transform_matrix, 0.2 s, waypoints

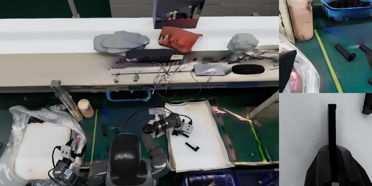R 229 -322 45, -25 -43 -87, -87 50 1, 7. L 163 280 149, 90 -34 -27, -34 -94 7, 82. Camera -96 -29 1101, 51 -3 -86, -4 -100 1
right matrix: -0.431 -0.866 -0.254 0.229 -0.751 0.500 -0.431 -0.322 0.501 0.005 -0.866 0.045; gripper: 0.007
left matrix: 0.275 -0.335 0.901 0.163 -0.022 -0.939 -0.343 0.280 0.961 0.074 -0.266 0.149; gripper: 0.082

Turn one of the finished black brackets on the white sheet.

right matrix: -0.435 -0.865 -0.250 0.228 -0.750 0.502 -0.431 -0.322 0.498 0.000 -0.867 0.044; gripper: 0.000
left matrix: 0.275 -0.335 0.901 0.163 -0.023 -0.939 -0.343 0.280 0.961 0.074 -0.266 0.149
